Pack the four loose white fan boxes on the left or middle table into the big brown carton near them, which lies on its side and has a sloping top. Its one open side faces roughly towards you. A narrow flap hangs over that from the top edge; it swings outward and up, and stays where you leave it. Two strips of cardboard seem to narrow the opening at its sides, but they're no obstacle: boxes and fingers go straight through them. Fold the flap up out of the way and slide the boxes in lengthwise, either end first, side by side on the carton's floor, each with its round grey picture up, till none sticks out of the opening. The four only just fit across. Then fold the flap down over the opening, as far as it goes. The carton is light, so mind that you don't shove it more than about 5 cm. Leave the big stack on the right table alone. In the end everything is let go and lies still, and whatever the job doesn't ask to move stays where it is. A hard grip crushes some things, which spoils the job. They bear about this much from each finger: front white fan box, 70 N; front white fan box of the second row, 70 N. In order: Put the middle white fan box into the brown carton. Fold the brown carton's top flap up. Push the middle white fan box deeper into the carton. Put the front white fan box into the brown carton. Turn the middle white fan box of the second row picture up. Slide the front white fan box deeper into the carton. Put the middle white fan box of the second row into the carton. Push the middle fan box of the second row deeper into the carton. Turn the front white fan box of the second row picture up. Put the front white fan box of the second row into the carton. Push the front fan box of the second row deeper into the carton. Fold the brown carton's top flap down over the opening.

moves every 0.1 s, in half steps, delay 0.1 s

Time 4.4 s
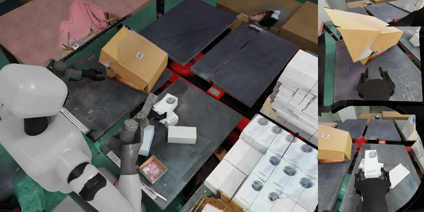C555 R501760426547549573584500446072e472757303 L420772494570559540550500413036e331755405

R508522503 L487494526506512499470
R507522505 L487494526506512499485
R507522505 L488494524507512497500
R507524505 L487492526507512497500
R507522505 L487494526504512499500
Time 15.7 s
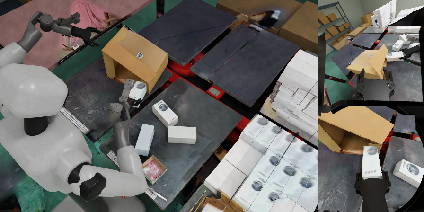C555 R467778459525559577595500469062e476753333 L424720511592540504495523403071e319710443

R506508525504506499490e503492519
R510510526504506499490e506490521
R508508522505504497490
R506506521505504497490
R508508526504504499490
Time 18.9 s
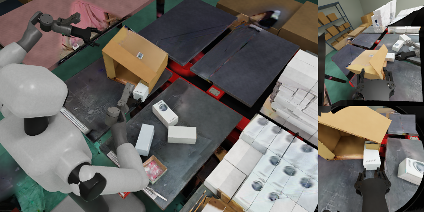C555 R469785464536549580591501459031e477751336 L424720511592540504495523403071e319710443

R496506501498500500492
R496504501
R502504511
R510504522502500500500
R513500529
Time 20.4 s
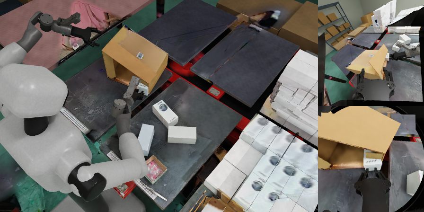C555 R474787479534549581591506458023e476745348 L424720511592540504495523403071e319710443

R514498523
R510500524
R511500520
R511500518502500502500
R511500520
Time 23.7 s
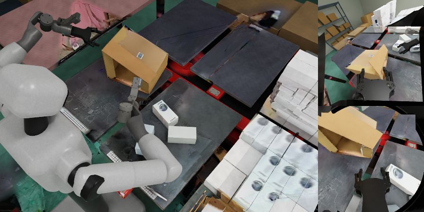C555 R479771451521561576597495477072e508719333 L424720511592540504495523403071e319710443

R542502321460496505500e549378395
R529498326466502510500e527396393
R509496347473506514500e511420402
R496494384479506513500e501444423
R492494430488502508500e498470453
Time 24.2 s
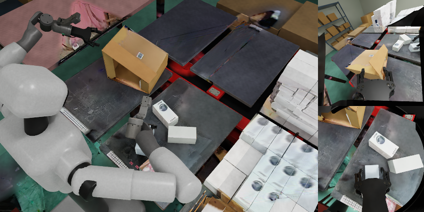C555 R485773407513584552598499478072e518693309 L424720511592540504495523403071e319710443

R495494473e497488481
R497500493
hold
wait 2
L518506477501506504500
L537512454503510509500
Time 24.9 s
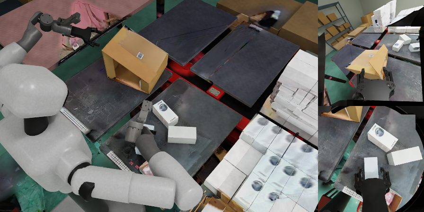C555 R484772403511585551598500478072e518690304 L424720511591540504494523403071e319710443

L532510459501510506500
L533514461501510508500
L541522452500512510500
L551522440500514510500
L550526446502514511500
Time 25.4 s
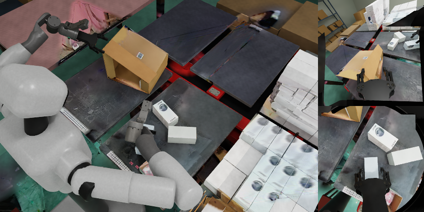C555 R484772403511585551598500478072e518690304 L434725499587548496483524404071e323712445

L550528446503514509500
L550530448501512508500
L551532450500512510500
L553534453500512510500
L553534453501514508500
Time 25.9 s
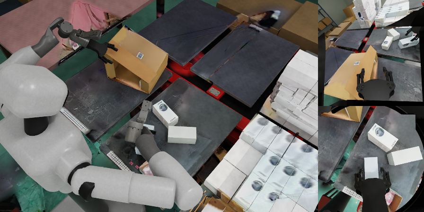C555 R484772403511585551598500478072e518690304 L447733487582556488471523407071e330716448

L553534455501514508500
L554536457498512510500e544504518
L552538458498512510500e546500516
L551538462500512510500
L554540461500512510500
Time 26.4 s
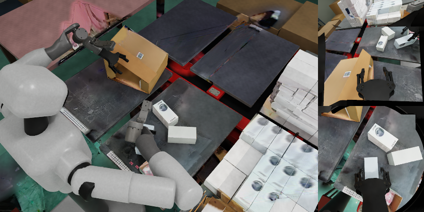C555 R484772403511585551598500478072e518690304 L459742477575563480459521411071e342718451

L554538461498512510500
L552540460498514512500
L551540462498514512500
L553540463498514510500e561488511
L553540465500516510500e565482512
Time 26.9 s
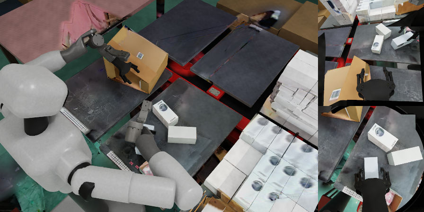C555 R484772403511585551598500478072e518690304 L472752467567569471448515416071e357719454

L553540467502516513500
L553538465500516512500
L553538463500516512500
L553540465500516514500
L553538463500518514500e587472491
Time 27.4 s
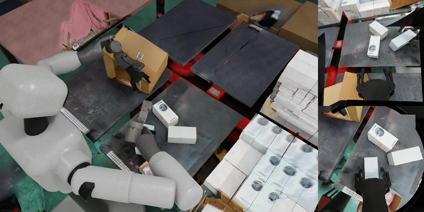C555 R484772403511585551598500478072e518690304 L485762459554575463435509425071e375716453

L551538464500518512500e588468485
L544536471502516513500
L537530474502514511500
L532524479503512509500
L519514487501506506500
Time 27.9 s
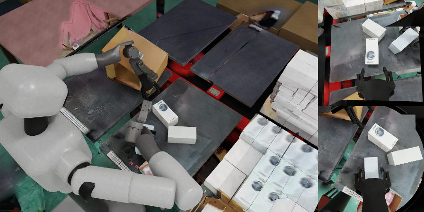C555 R484772403511585551598500478072e518690304 L496770451541580456424503435071e393711449

L514514490501504504500
L512516492501504504500e526482488
L513516486499506504500e529480487
L507514497
L507512495502502502500
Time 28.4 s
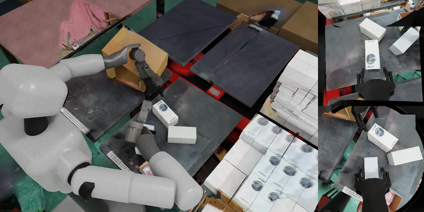C555 R484772403511585551598500478072e518690304 L499774449537581455422501437071e402709445

L508510491
L508510489500504502500
L505512493501504504500e527488483
L505510495
L502504502
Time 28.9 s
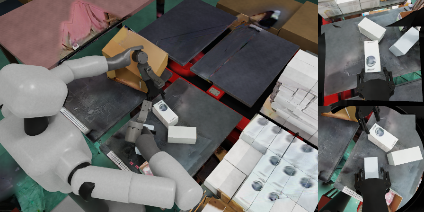C555 R484772403511585551598500478072e518690304 L501776447535582455421500439071e406708442

hold
hold
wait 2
L503518496
L505534495
L506540491
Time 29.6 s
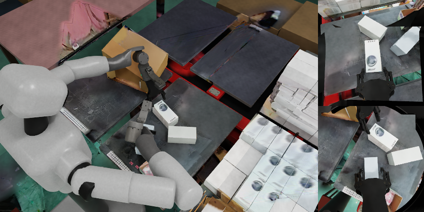C555 R484772403511585551598500478072e518690304 L501779447535582455421500439071e408708440

L506536491
L503530492
L501526494
L500516498502500502460
L498508500502502502460
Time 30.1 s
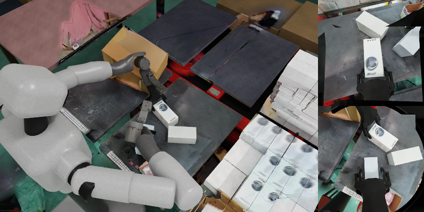C555 R484772403511585551598500478072e518690304 L503785446535582455421500439063e411710436

L498504500502502500460
L498504500502500500460
L496504499500500502460
L496504501500500502460
L484490507500488500490
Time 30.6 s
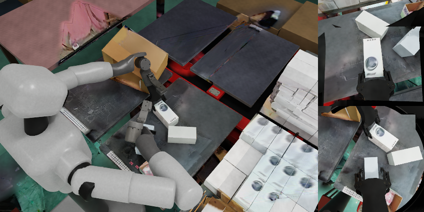C555 R484772403511585551598500478072e518690304 L503785445534583455420500439060e408710438

L473474514500476500490
L461470515498468498490
L462472506497466495490e393496562
L457480504497466495490e401502545
L451486512500466498490
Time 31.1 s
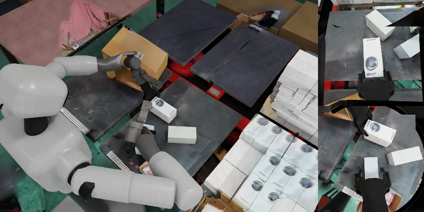C555 R484772403511585551598500478072e518690304 L494780450546582467442501419060e387712451

L454486506498466498490
L455486504498466498490
L455486504498464498490
L453488504498464498490
L453488502498464498490
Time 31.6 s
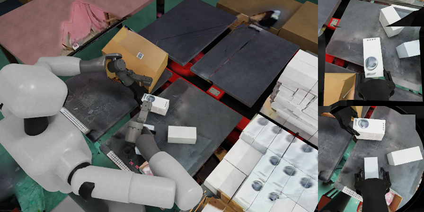C555 R484772403511585551598500478072e518690304 L482778454555582485472501404060e368718454

L453490502498464498490
L453492502496466497490
L451494503496464497490
L451494503498464498490
L451494500498464500490e459542468
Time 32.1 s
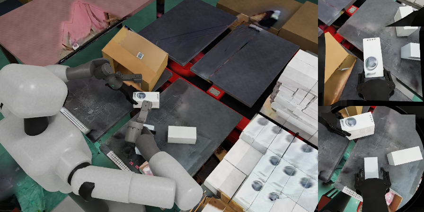C555 R484772403511585551598500478072e518690304 L469777456557582504505501400060e354730448

L453496502498464500490e465536469
L454498508500464500490
L455500504498464500490
L459500501498464498490e474520477
L461502503498462498490e473498493
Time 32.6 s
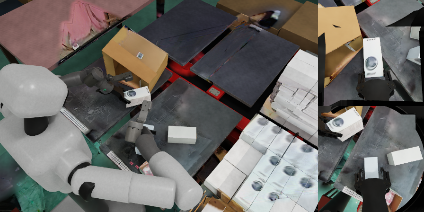C555 R484772403511585551598500478072e518690304 L458778457553582520535500406060e347739440

L456504508500462502490
L460506505498464502490
L466504506498466500490e488496500
L481502503498480500490e490486510
L483502507502484500490
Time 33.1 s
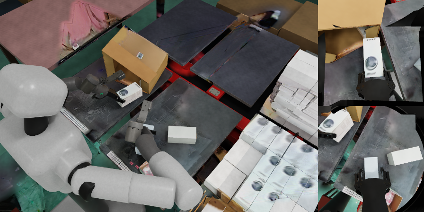C555 R484772403511585551598500478072e518690304 L448780459543583535563499423060e343739439

L482502509502478500490
L483504505500478500490
L492502499498488500490e500484514
L494502501498490500490e498476520
L490498508500486500490
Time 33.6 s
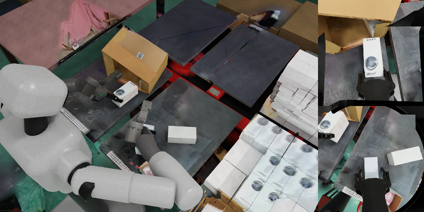C555 R484772403511585551598500478072e518690304 L444781461537584541574500433060e343737441

L491500506500484500490
L488500510502486500490
L490498510502490500490
L497498506e503472519
L501496504e504482513
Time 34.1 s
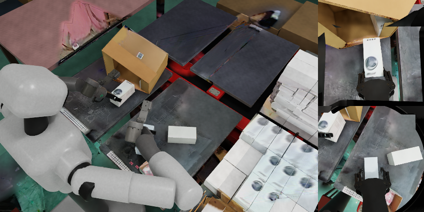C555 R484772403511585551598500478072e518690304 L441782462532584544581500441060e343729446

L502496502
L502496502
L504496501
L504496501
hold
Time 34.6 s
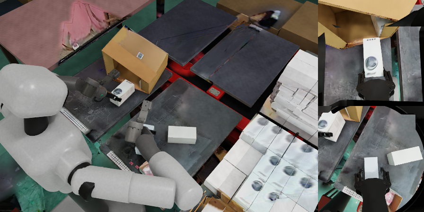C555 R484772403511585551598500478072e518690305 L441781462532584544581500441060e343727448

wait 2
R500510498 L507498507502496500490
R500520498 L514496515502492498490
R500528500 L517496519502492500490
R500530502498502502500 L515500519502492500490e525480517
R499530504 L516498523504494501490
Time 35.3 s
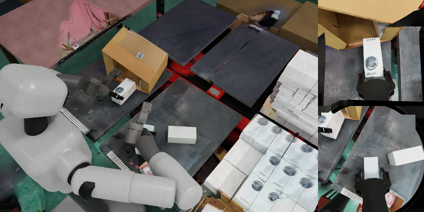C555 R484776404511585551598500478072e518692306 L444781465530583547584500446061e347725450

R501528504 L517500521502494500490
R503526507 L517502519
R503526507 L515502519500494500490
R501524506 L517502517500494500490e526480513
R501524504 L517502517502494500490e528476515
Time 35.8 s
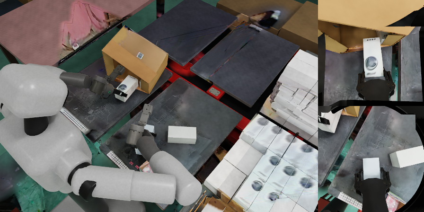C555 R484783405512585551597500478072e518694309 L449781469528583548587499451061e353723452

R502514502500500500460 L519500522504494501490
R500506500500500500460 L517502519502494500490
R500500500500500500460 L517502517500494500490
R500502500500500500460 L517504519502494500490e527480509
R500502500500500500460 L519504518502494500490e528476511
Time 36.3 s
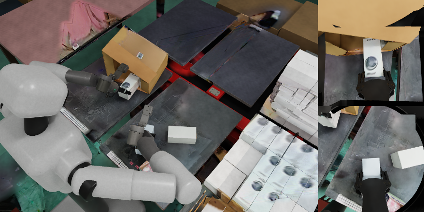C555 R485784406512585551597500478058e518695310 L453782473526582550589500455061e358721453

R500502500500500500460 L519502520502494500490
R500492502500502502490 L518506515502494500490
R501482504501504504490 L516508513
R506476511503510509490 L509506508502498500514e517480507
R511474520506516511490 L503502505502498500512e510472510
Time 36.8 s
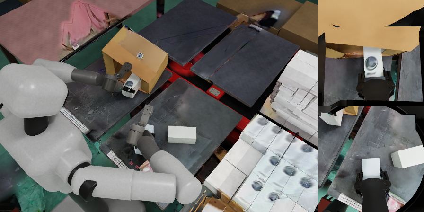C555 R484783406510586550597504474057e518695310 L457783477524582552591500459061e364718454

R516478527508518514490 L499498504502500500511
R516484525507520517490
R516490525507522517490 L494502491
R516492525509522518490 L487502481502500500500e499480506
R512492524511520518490 L486504475e499476508
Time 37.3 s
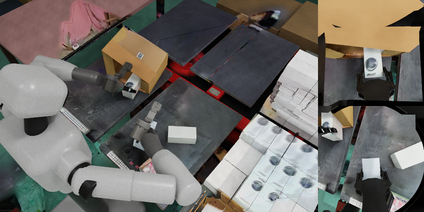C555 R487779412506584554589520459057e518696309 L457783475524581553591500459071e365715456

R514492525511522518490 L488502478504502499500
R514494525511522518490 L488504478
R514494525513522519490 L484506477
R514496523513522519490 L485512479e501482504
R514496523513522517490 L489516482502500498500e505478505
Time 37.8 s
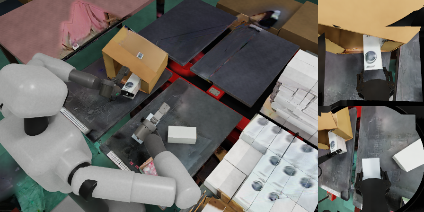C555 R489778418503579561576537447057e518698308 L455783470525580554591499459071e364713456

R514496525513522517490 L493508493502500498460
R514496525515522517490 L499504496500502500460
R514496525515522517490e494532489 L500502500500500500462
R510498522516520515490e492534488 L498504502500500502482e511476504
R508500514510514510490 L498504502500500502493e513470506
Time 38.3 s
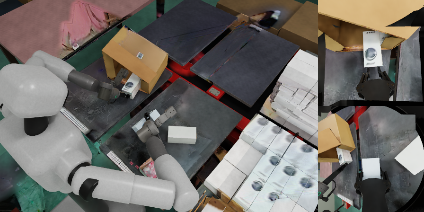C555 R492777425505570571557557440057e517703306 L453786468526580554591499459024e365709457

R506502509509512508490 L501498504
R509496518512514510490
R507498516512514510490 L500502502
R507498516511512508490 L500502502e509478504
R503498515511510508490e491530494 Le511474504
